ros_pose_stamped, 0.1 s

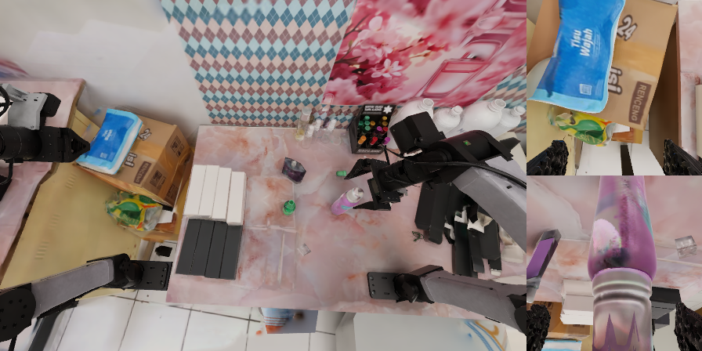R 229 -222 172, -6 52 -85, -99 -15 -2, 81. L 274 441 301, 46 0 -89, -1 -100 0, 59. Camera 50 -2 712, 37 3 -93, 4 -100 -2
right_pose: {position: {x: 0.2291, y: -0.2225, z: 0.1723}, orientation: {x: -0.731, y: 0.627, z: 0.199, w: 0.182}}
right_gripper: {position: 0.0807}
left_pose: {position: {x: 0.2736, y: 0.4411, z: 0.3007}, orientation: {x: 0.972, y: -0.007, z: 0.235, w: 0.001}}
left_gripper: {position: 0.0590}

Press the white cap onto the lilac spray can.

right_pose: {position: {x: 0.2217, y: -0.2337, z: 0.1723}, orientation: {x: -0.797, y: 0.575, z: 0.155, w: 0.104}}
right_gripper: {position: 0.0821}
left_pose: {position: {x: 0.2734, y: 0.4409, z: 0.3008}, orientation: {x: 0.972, y: -0.007, z: 0.234, w: 0.001}}
left_gripper: {position: 0.0604}
